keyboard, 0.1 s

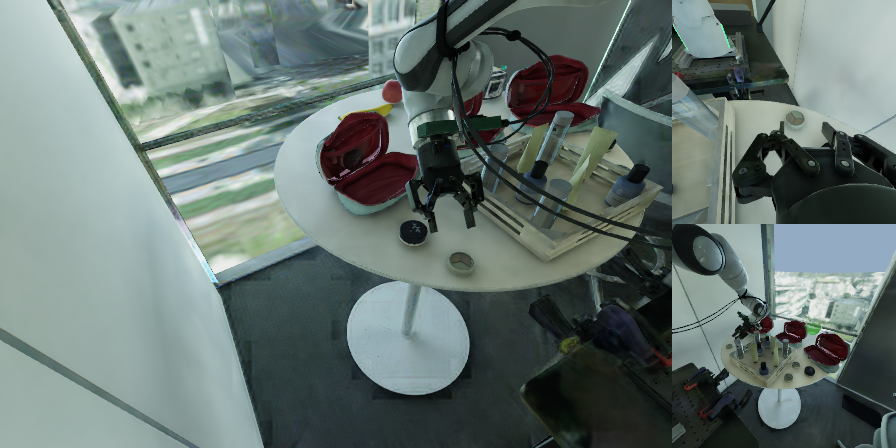R 184 442 425, 9 57 -81, -99 -5 -15, 69. Camera 500, -5 70 71, 100 8 0

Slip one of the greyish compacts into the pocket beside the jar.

> d1 f1 s1 x1
